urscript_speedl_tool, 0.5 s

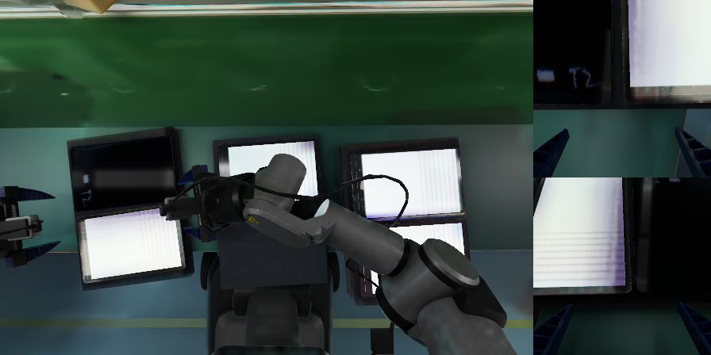R -189 645 -38, -72 68 -11, -14 0 99, 100. L -502 639 -73, 27 96 4, 15 0 -99, 99. Camera 734, -1 100 4, 100 1 0

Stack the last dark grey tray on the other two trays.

speedl(in_tool([-0.027, -0.006, 0.036, -0.02, 0.01, 0.01]), a=5) # right
rq_move(7) # right
speedl(in_tool([-0.014, 0.004, 0.044, 0.00, 0.00, 0.00]), a=5) # left
rq_move(5) # left
